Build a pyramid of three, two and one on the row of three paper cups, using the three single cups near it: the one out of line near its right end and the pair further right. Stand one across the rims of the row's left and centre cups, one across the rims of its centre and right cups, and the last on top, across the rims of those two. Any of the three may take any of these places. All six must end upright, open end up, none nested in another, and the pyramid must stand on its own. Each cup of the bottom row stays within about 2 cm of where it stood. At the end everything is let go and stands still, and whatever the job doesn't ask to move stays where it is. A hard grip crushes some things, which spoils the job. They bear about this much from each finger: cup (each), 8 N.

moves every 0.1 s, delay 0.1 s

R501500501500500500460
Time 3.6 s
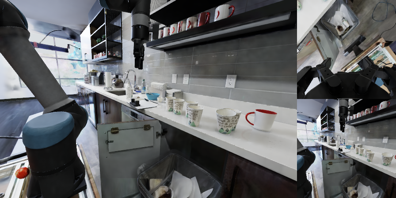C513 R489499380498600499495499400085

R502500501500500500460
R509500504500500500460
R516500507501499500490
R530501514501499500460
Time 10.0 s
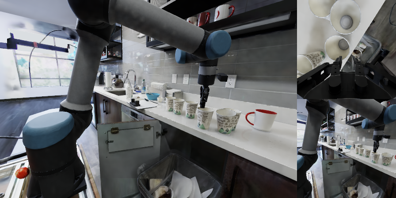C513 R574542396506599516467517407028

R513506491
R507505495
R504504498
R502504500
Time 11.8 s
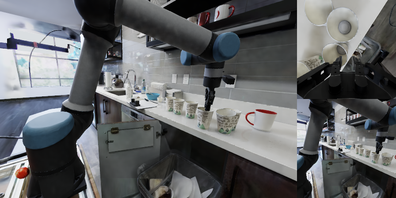C513 R578545394506599516466517407028

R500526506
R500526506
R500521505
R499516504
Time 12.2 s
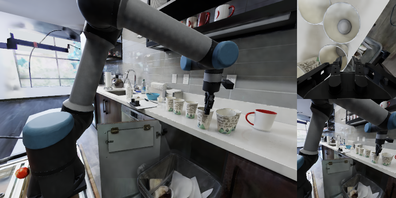C513 R578551394506599516466517407028

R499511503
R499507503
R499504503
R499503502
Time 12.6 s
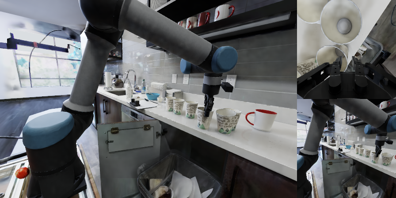C513 R579553395506599516466517407028

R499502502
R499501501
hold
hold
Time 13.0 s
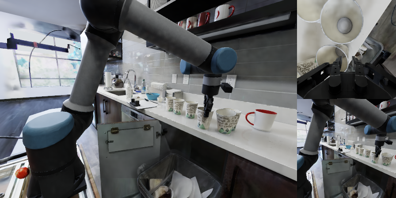C513 R578554395506599516467517407028

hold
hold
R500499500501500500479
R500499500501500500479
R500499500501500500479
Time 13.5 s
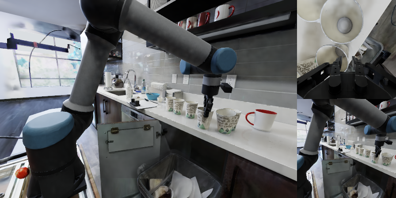C513 R578554395506599516467517407028

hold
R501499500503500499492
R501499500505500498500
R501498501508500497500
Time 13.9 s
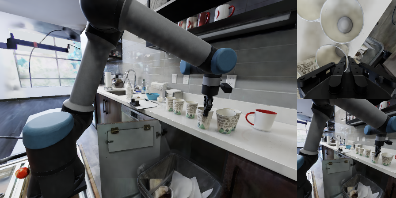C513 R578554396506598518467518408007

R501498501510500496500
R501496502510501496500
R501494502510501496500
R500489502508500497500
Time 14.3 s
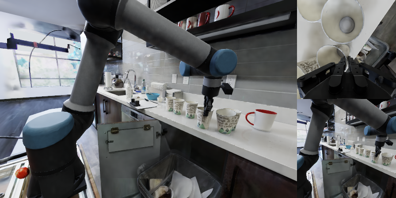C513 R578553396509596526467527409007

R499484502506500497500
R497472503503500498500
R496462503
R495448503499500500500
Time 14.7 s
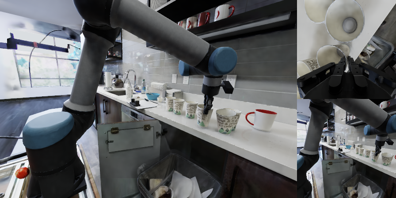C513 R578550396510595530468532411007

R496437503497500501500
R496431503495500502500
R497428503494500502500
R497435502494500502500
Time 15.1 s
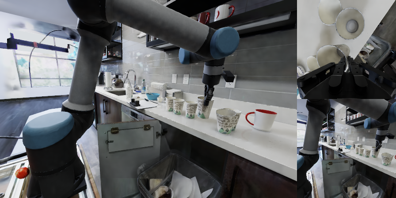C513 R577537397510595528467530410007

R498442501494500502500
R498456501495500501500
R499468501496500501500
R499480501
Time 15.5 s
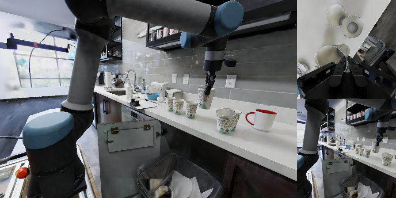C513 R577523397508597524467526409007

R499488501
R499493501
R499496502
R499497502
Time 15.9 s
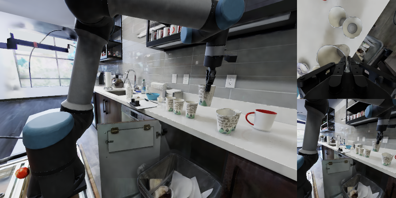C513 R577520397508597523466524409007

R499498502
hold
hold
hold
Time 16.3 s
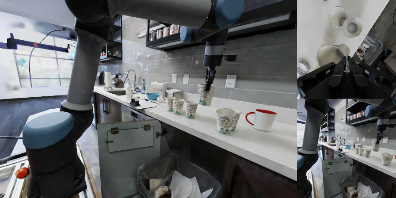C513 R577519397508597522467524409007

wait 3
R500501501
R499501502
R496501509
R493502516
R487502531
R482503543
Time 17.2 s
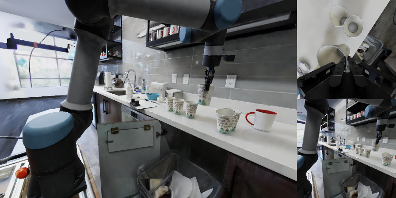C513 R576519400508597522467524409007

R475503560
R469503572
R463503585
R459503594
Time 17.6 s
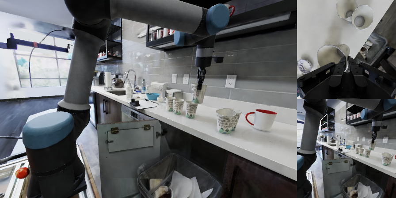C513 R569520415508597522467524409007

R458502599
R457502601
R459502597
R461502592
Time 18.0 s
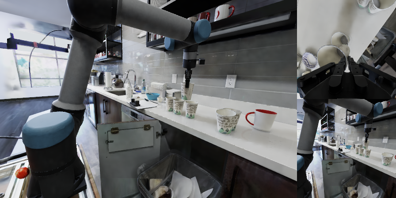C513 R559520438508597522467524409007

R466502580
R471503569
R478504552
R484506539
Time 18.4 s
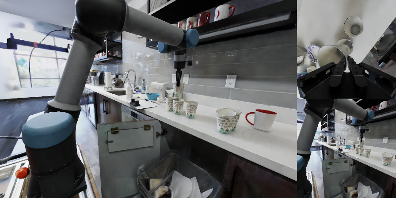C513 R551520457508597522467524409007

R490508525
R495510515
R498512509
R500513505
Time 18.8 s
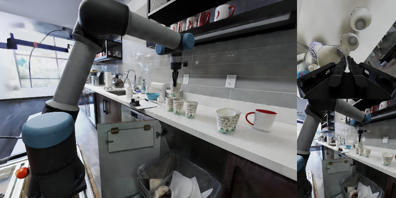C513 R549521462508597522467524409007

R500513502
R500513501
R500511501
R500509501
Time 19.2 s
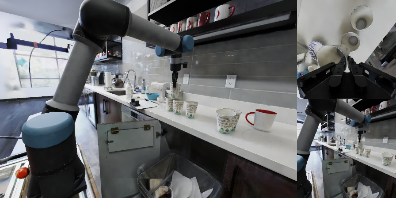C513 R548523463508597523467524409007

R500507500
R500506500
R500505500
R500505500
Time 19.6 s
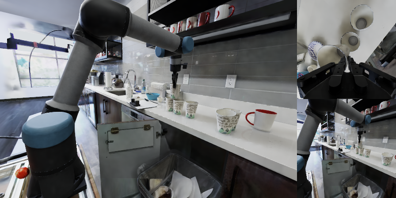C513 R548524463508597522467524409007

R500503500
hold
hold
hold
